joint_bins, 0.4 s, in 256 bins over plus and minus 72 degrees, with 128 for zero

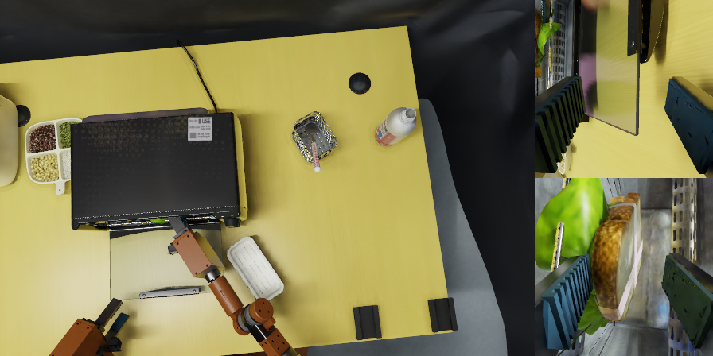R joints 114 -95 -143 -67 -29 5 -44, 438 158 114, 68 73 -13, 9 10 99, 45. L joints -27 -88 121 -124 67 17 25, 196 236 78, 78 -21 -58, -62 -19 -76, 51. Camera 427 -65 1100, 14 3 -99, 20 -98 0

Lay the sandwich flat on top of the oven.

132 126 126 129 130 131 129 72 128 128 128 128 128 128 128 145
